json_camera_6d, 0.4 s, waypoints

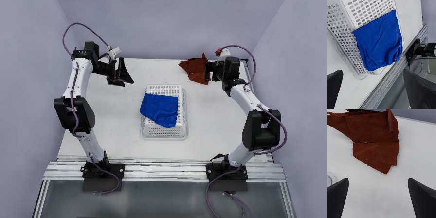R 266 -200 981, -17 -55 82, 98 -16 10, 87. L -177 -131 879, 79 11 61, 61 -6 -79, 87. Camera 961, 2 -45 -89
{"right": {"position": [0.266, -0.200, 0.981], "rotation": [-0.070, -0.819, -0.570, 0.982, -0.156, 0.103], "gripper": 0.087}, "left": {"position": [-0.177, -0.131, 0.879], "rotation": [0.049, -0.993, 0.108, 0.612, -0.056, -0.789], "gripper": 0.087}}

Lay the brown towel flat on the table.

{"right": {"position": [0.269, -0.191, 0.989], "rotation": [-0.078, -0.823, -0.562, 0.981, -0.163, 0.101], "gripper": 0.087}, "left": {"position": [-0.175, -0.137, 0.861], "rotation": [0.045, -0.996, 0.072, 0.593, -0.031, -0.805], "gripper": 0.087}}
